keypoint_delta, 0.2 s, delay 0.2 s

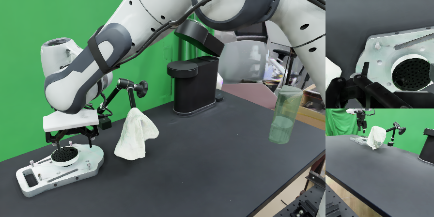R -273 486 676, -4 99 10, -96 -1 -29, 84. Camera 596, 0 46 89, 100 0 0

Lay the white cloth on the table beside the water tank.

R644479457485489554480490540
